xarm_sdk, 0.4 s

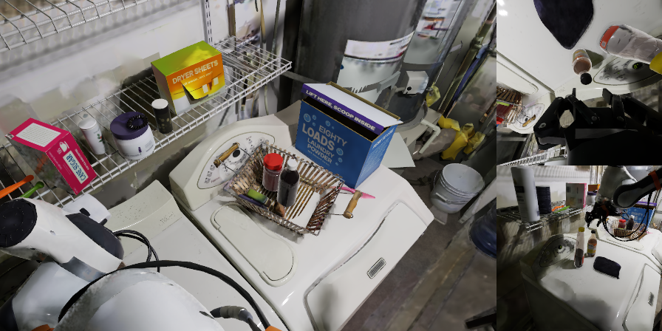R 630 15 218, 31 -17 -93, 58 81 5, 66. Camera 138 -9 908, 48 -45 -75, -68 -73 0
arm.set_servo_cartesian([630.5, 14.9, 218.0, 177.2, 20.7, 143.6])
arm.set_gripper_position(641)

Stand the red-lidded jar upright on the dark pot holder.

arm.set_servo_cartesian([619.6, -54.5, 241.8, 178.2, 18.8, 146.9])
